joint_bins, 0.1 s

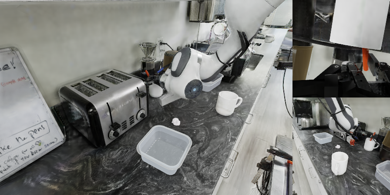R joints -1 35 0 -107 -139 136 145, 779 -94 115, 84 -47 -25, 45 88 -15, 29. Camera 321 519 447, 55 -66 -52, -78 -63 -3

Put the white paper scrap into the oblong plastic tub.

128 128 128 128 128 128 128 83
